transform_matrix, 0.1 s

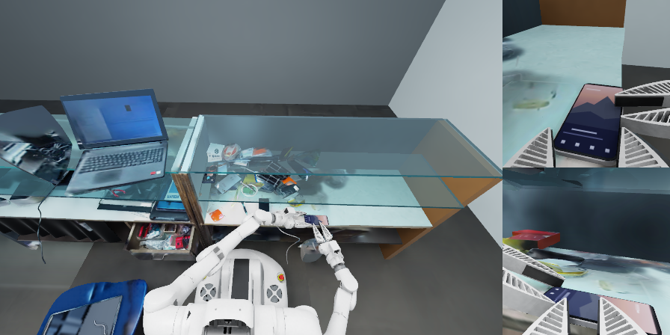R 516 -449 421, 97 25 -7, 25 -96 10, 29. L 558 -391 418, 21 -89 -40, -97 -22 0, 67. Camera -73 -58 1569, 68 1 -74, 1 -100 0
right matrix: 0.042 0.253 0.967 0.516 0.118 -0.962 0.246 -0.449 0.992 0.104 -0.071 0.421; gripper: 0.029
left matrix: 0.086 -0.975 0.206 0.558 -0.390 -0.223 -0.893 -0.391 0.917 -0.004 -0.400 0.418; gripper: 0.067

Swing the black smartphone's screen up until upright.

right matrix: 0.041 0.253 0.967 0.519 0.120 -0.962 0.247 -0.450 0.992 0.106 -0.069 0.426; gripper: 0.030
left matrix: 0.089 -0.976 0.197 0.555 -0.390 -0.217 -0.895 -0.392 0.916 0.003 -0.400 0.418; gripper: 0.063
